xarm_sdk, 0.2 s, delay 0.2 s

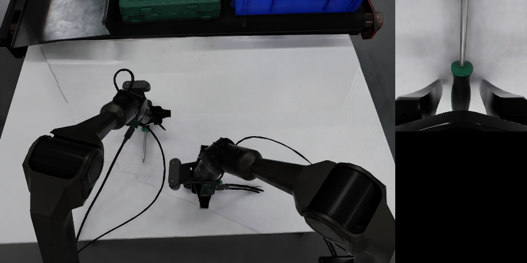R 238 32 16, 1 21 -98, -100 5 0, 30. L 450 186 15, 34 1 -94, -1 100 0, 58. Camera 26 31 790, 44 0 -90, -3 -100 -1
right.set_servo_cartesian([237.6, 32.2, 16.2, -180.0, 12.0, -92.8])
right.set_gripper_position(301)
left.set_servo_cartesian([449.6, 186.2, 15.0, 179.9, 20.0, -179.3])
left.set_gripper_position(573)

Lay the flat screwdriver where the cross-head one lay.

right.set_servo_cartesian([252.4, 7.0, 56.1, -180.4, 11.9, -98.7])
right.set_gripper_position(0)
left.set_servo_cartesian([430.0, 195.1, 64.9, 179.8, 19.7, -179.3])
left.set_gripper_position(579)
